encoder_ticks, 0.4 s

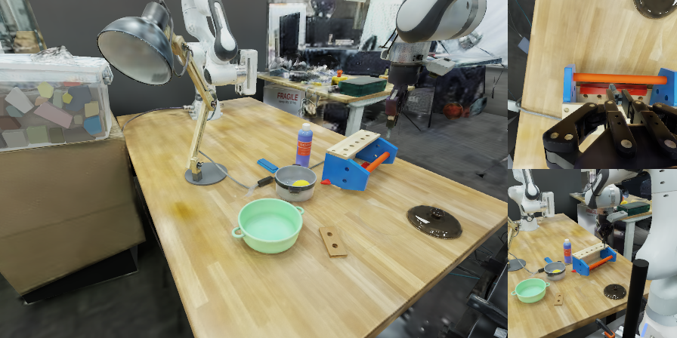R joints -9 16 -8 -119 3 133 -30, 547 -165 200, -4 0 -100, -18 98 1, 17. Camera 228 597 449, 69 -52 -50, -60 -80 0
1949,2226,1955,690,2079,3561,1708,17

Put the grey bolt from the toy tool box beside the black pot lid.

1915,2125,1932,543,2074,3630,1635,0
